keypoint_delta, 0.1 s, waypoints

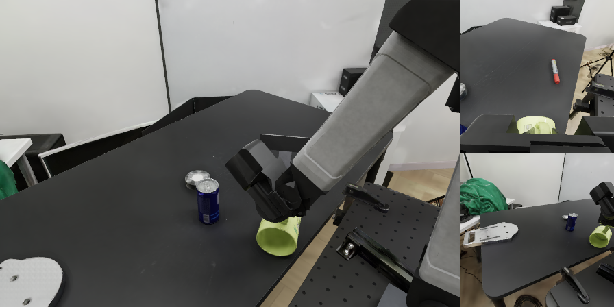R 122 425 458, 31 45 84, 95 -8 -31, 27. Camera 540, 0 55 83, 100 0 0

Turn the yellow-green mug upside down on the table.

R496472522471567455480573454
